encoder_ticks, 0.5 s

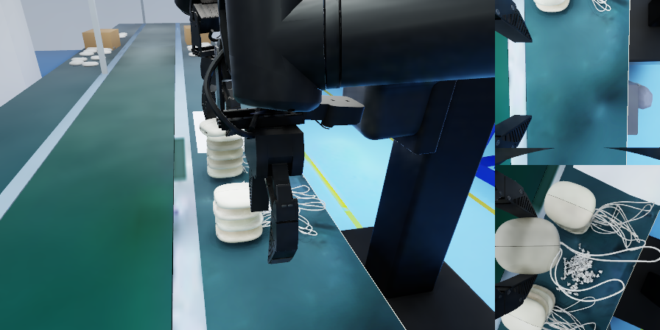R joints -124 -18 129 -99 -2 -41 54, 356 -22 178, 0 0 -100, -39 92 0, 88. L joints -124 75 -126 -99 -11 -67 -76, 340 390 175, 1 3 -100, 1 100 3, 108. Camera 438 744 492, -17 -87 -47, -98 19 1
637,1843,3520,918,2021,1579,2661,88,635,2905,614,918,1926,1289,1183,108

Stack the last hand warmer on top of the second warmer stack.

690,1909,3462,964,1919,1699,2740,74,635,2905,614,918,1926,1289,1183,108
